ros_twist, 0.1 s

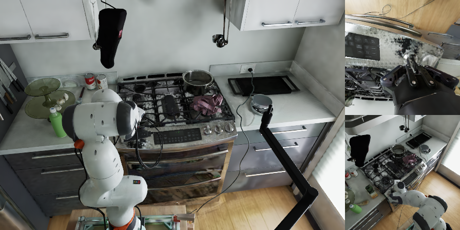R 492 -10 45, 37 4 -93, -23 97 -5, 15. Camera -508 -210 1044, 76 -2 -65, -2 -100 0

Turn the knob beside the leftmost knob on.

twist: {linear: {x: -0.006, y: 0.002, z: 0.000}, angular: {x: -0.25, y: -0.02, z: 0.70}}
gripper: {position: 0.000}
